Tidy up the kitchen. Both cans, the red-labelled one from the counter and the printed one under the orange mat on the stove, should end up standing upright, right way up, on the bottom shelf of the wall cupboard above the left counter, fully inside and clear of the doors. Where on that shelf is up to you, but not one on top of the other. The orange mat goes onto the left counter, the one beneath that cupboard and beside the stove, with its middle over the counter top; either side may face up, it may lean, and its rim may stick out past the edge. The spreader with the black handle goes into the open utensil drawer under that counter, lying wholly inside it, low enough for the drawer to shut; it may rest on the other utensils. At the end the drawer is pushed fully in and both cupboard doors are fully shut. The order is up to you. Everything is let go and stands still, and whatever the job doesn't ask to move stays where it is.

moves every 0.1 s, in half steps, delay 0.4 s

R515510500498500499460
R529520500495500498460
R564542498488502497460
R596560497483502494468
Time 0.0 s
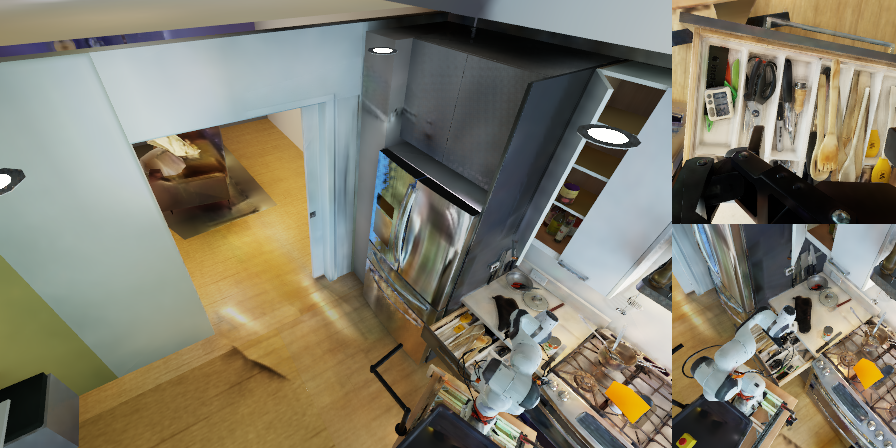C541 R743935480477597506440481578089e676844393

R629576496476502494477
R649588499474502495487
R661594502471502496500
R668598502471502496500
R669598505469502495500
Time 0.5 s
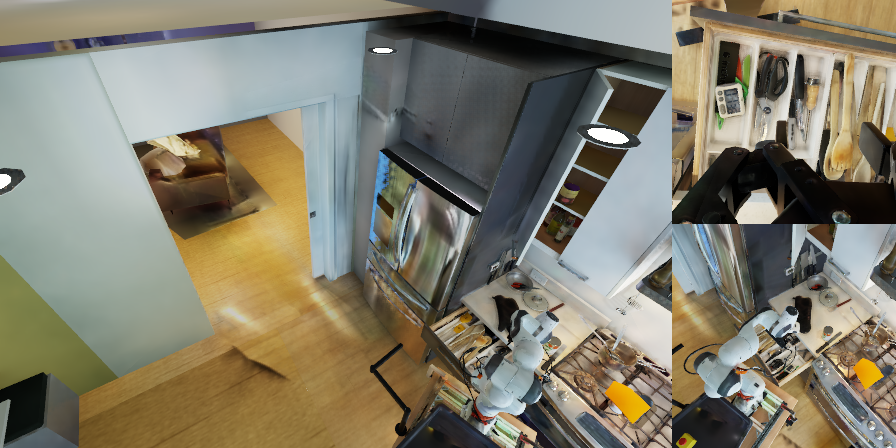C541 R750940479479598502441485579053e681841399

R670598506469502495500
R670600512471502496500
R670600517474504495500
R671602524476504496500
R671604528478504495500
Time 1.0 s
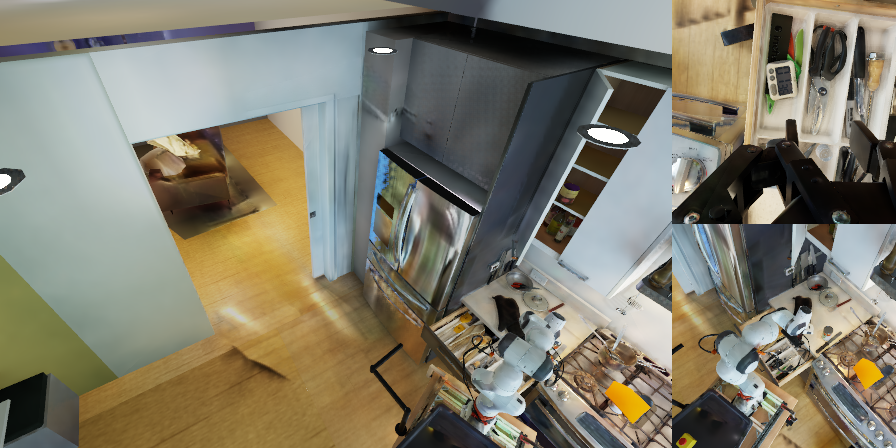C541 R775958478482598487443500582045e703839420

R662600535483502494500
R653596540485502495500
R631580541489502495500
R614566540493502497500
R587546530495502498500
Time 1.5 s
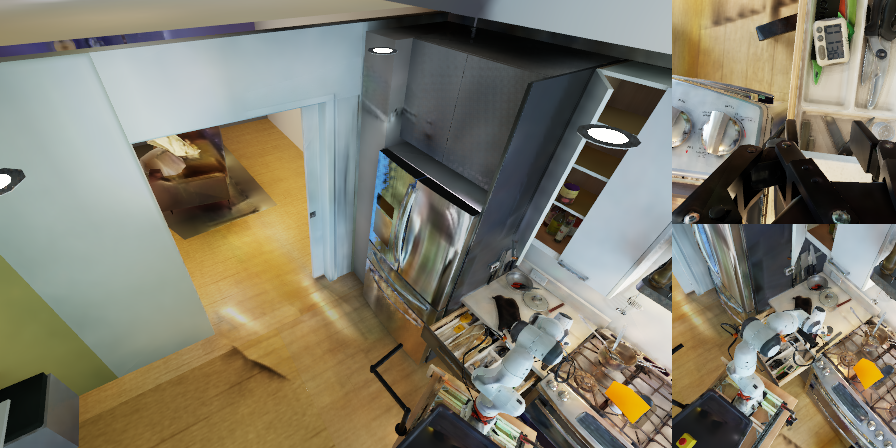C541 R802976480484595475444512582045e727849441

R569528522
R544510513
R528498506
R517492501
R510490498
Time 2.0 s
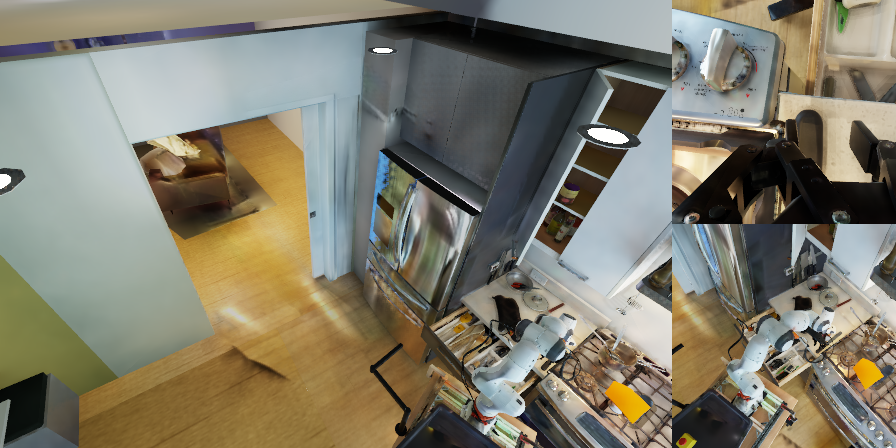C541 R821991487486595471445517582045e743864453

R508492497
R503496497
hold
hold
hold
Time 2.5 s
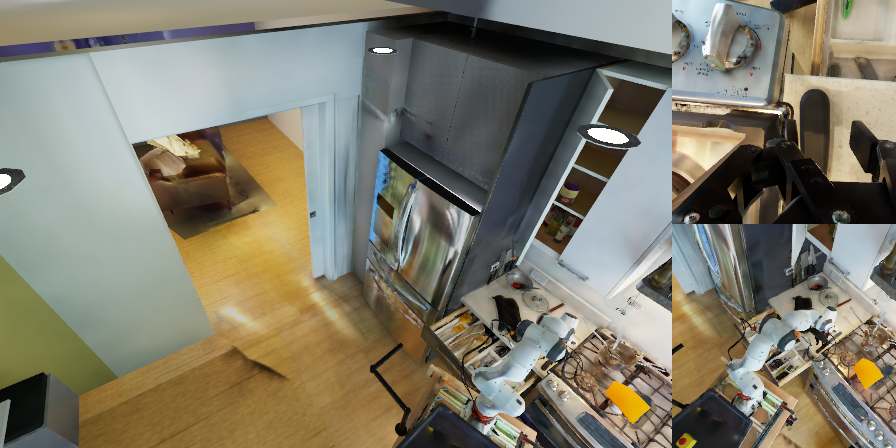C541 R825992488486594470445517582045e746868455

hold
hold
hold
hold
R504514502
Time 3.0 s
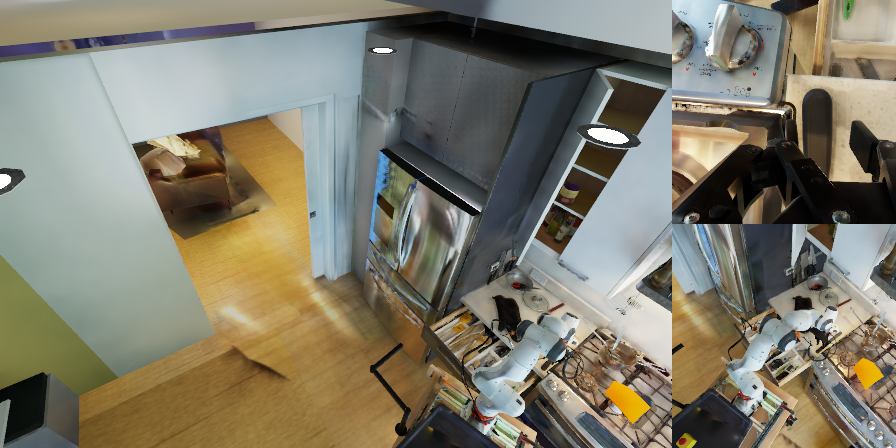C541 R826992488485594470445518582045e747869455

R510530502502498501500
R514552502
R520570504504498502500
R519574506
R516570507506498501500
R513556510506500501500
R510542511507500499500
R511532509507500499500
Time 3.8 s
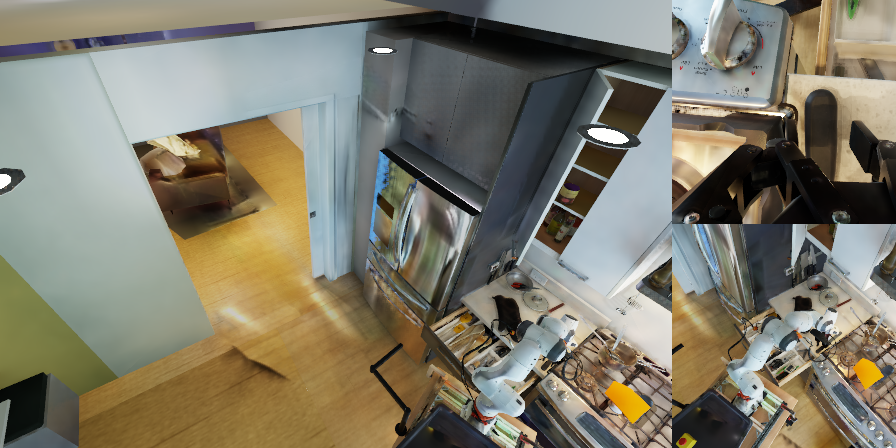C541 R826998487484594469445518582045e749871456

R509528509507500499500
R509520509507500499500
R509514509507500499500
R508510506507500499500
R508510506507500499500
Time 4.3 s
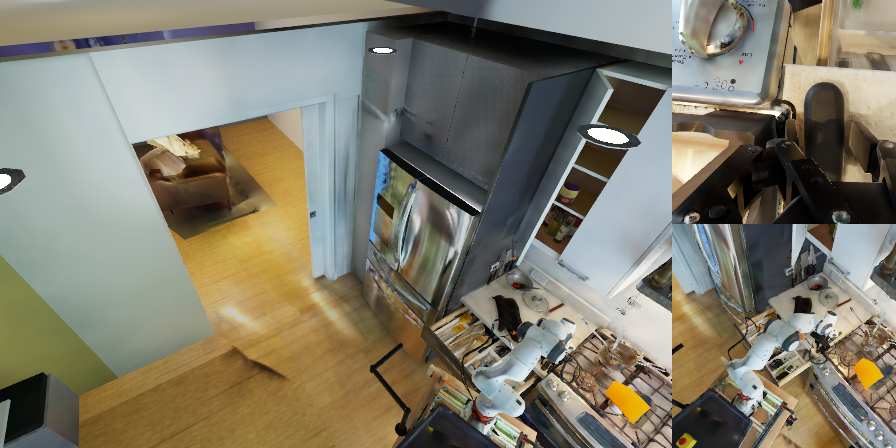C541 R827999487484593468444518581045e752877458

R508510506507500499500
R508510506507500499500
R506510505
R504510502
R500510500
R499508497
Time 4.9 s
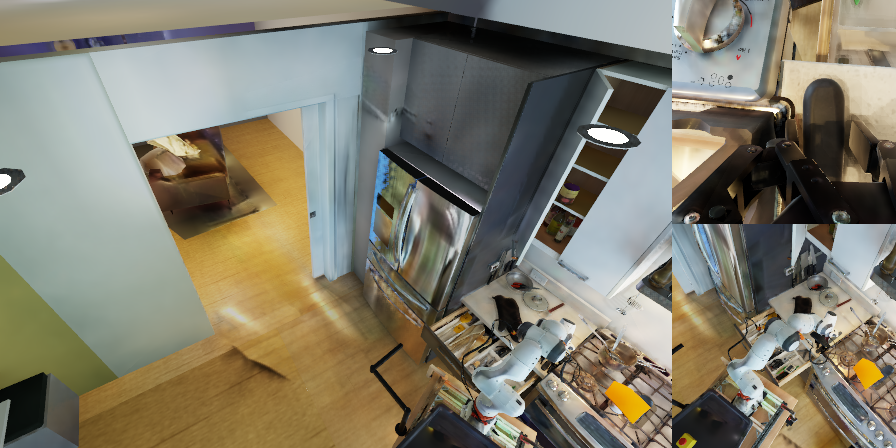C541 R827999488484594469444518581045e752877458

R499508497
R499508497
R499508497
R499508497500500500460
R499508497500500500460
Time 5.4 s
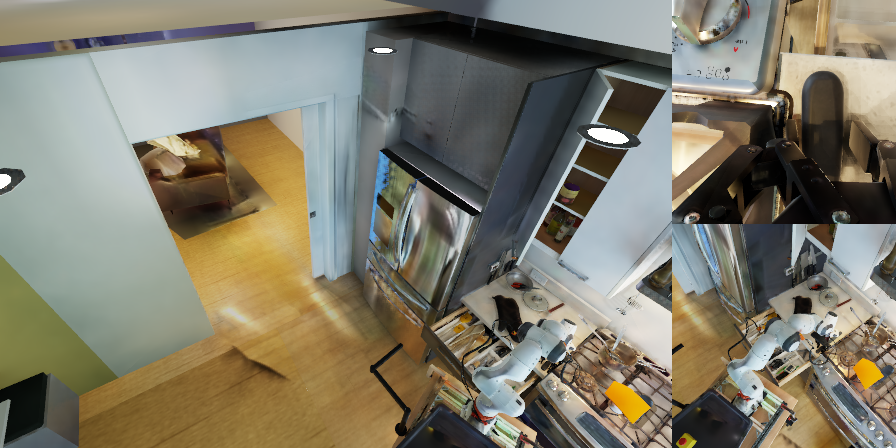C541 R828999489484595471444515582045e752877457

R497508497498500499460
R495502496498502499467
R494502495497502501470
R494502495497502501470
R494502495497502501470
R494502495
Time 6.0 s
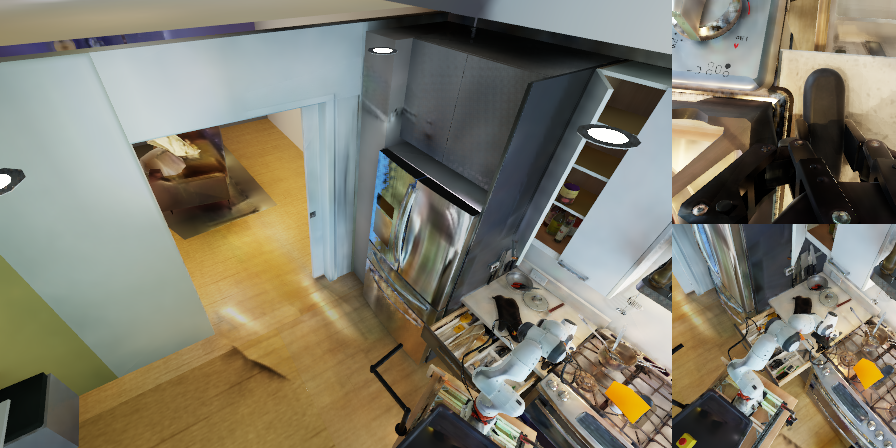C541 R829999489485595472444515582030e752877457

R494502495
R494502495
R494502495
R494502495
R494502495
R494502495
R494502495
R490486493
R486470492
R476446485
R465422480
R442408468497504501490
R422402454497506501490
R391412436497510501490
R367424421496514500490
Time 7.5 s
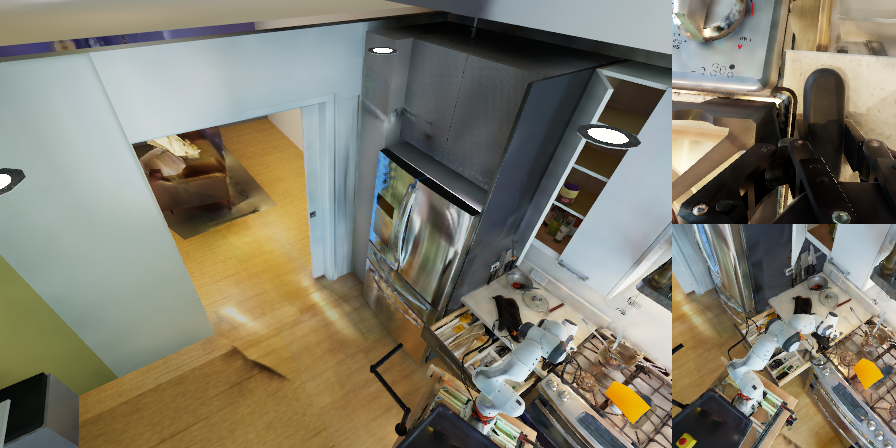C541 R829999488485595472445515582030e753877457

R341442414496514500490
R322454412496512498490
R313466423499508497490
R311472433500506496490
R307478456502504495490
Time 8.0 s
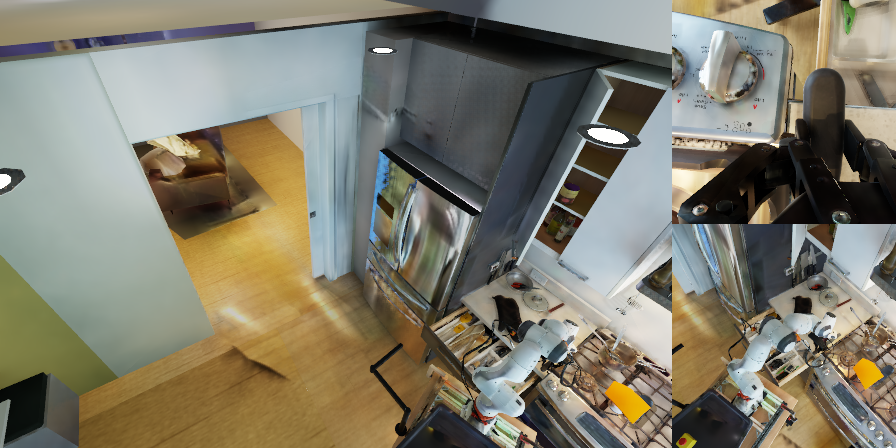C541 R819997481482595473447514584030e745864451

R304480474502502495490
R303484495507502494490
R304488513509502495490
R311490521511502496490
R320490525512502497490
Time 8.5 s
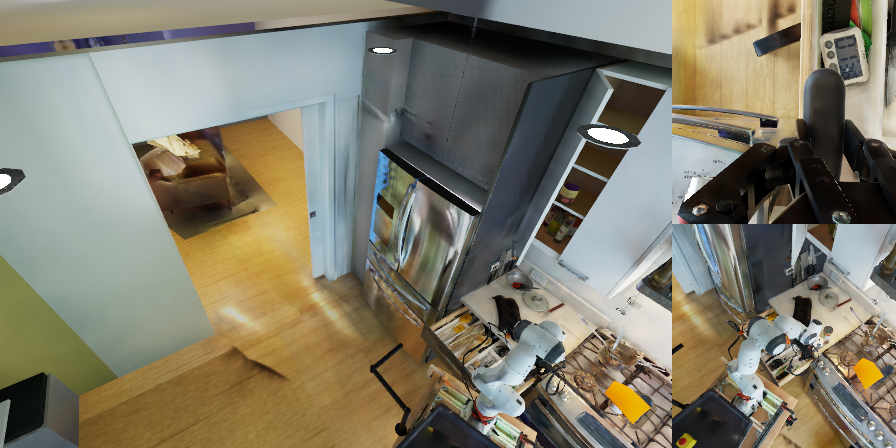C541 R790997470480594474450513586030e731851443

R342496519510504498490
R362502515510504498490
R391520508508504497490
R413536503505504498490
R437560498
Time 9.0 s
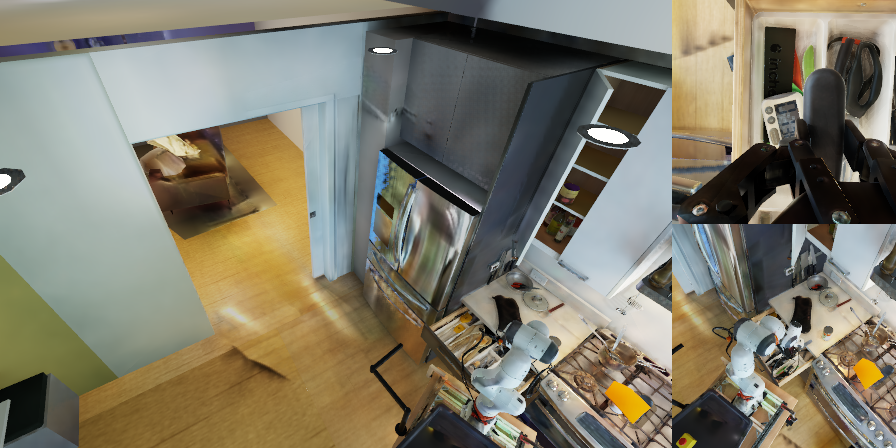C541 R758999475481596479449508586030e718844439

R454584495
R469606495
R476620494
R482614496
R486604502
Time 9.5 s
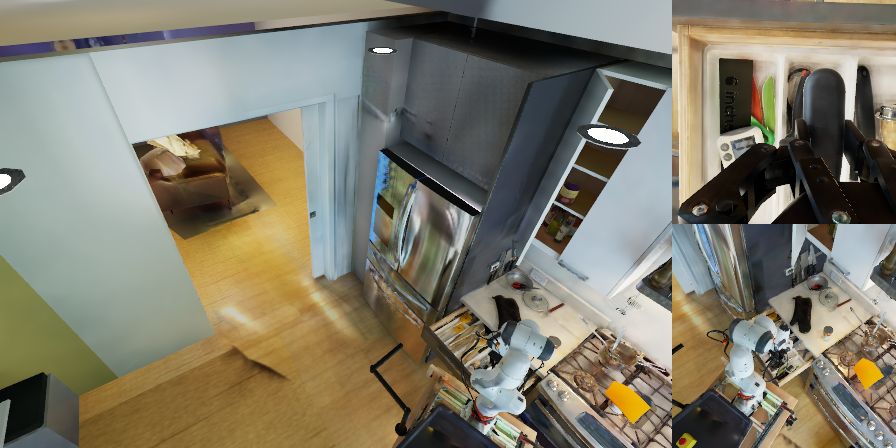C541 R742999478482597484449504586030e716845442

R490582507
R491562509
R493544510
R494532508
R495524506
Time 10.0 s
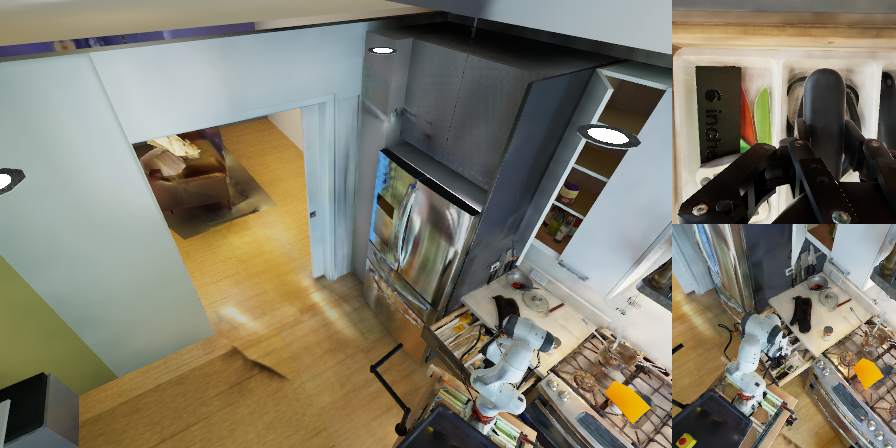C541 R739999476482597484450505587030e727856456

R493518506
R494510504
R492502503
R492496503
R492492503
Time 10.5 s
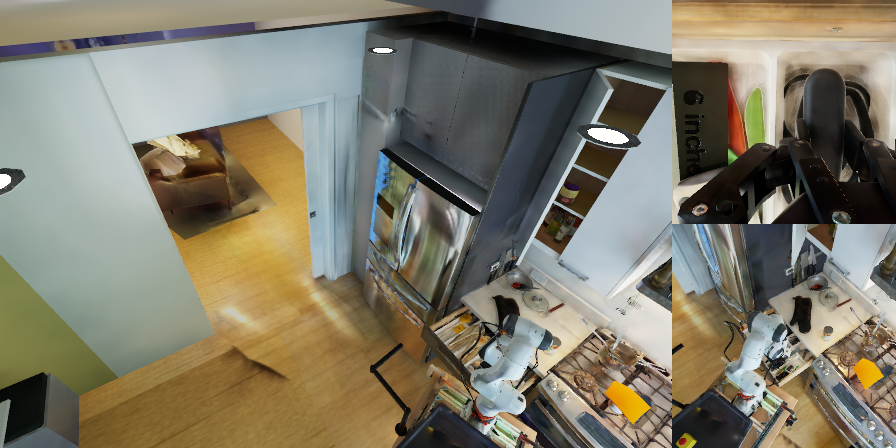C541 R739999476482597484451505587030e733864463

R492492503
R493492501
R493492501
R494492499
R496492500
R496492498
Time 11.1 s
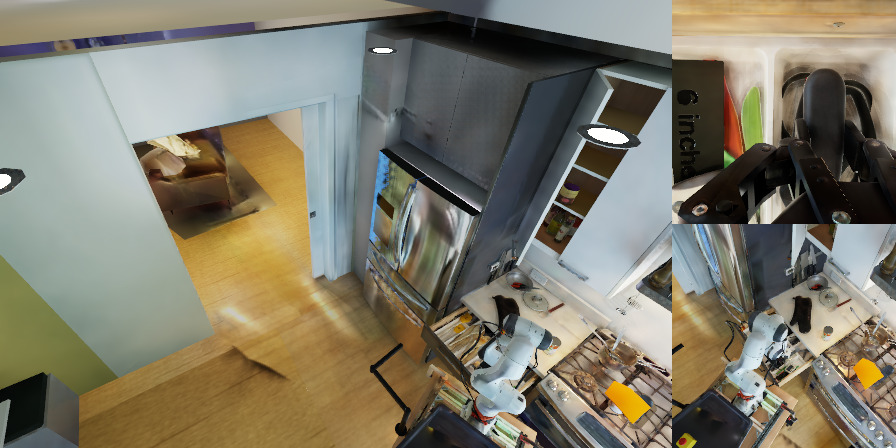C541 R739999477482597484451505587030e734866465

R496492498
R497492497
R499492497
R499494497
R502496496
R500498496
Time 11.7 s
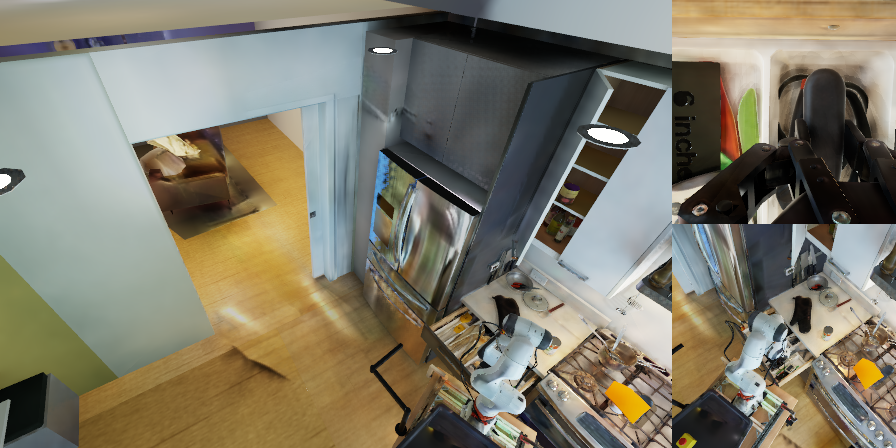C541 R738999477481597484450505587030e734866465

R500498496
R500500496
R502500496
hold
hold
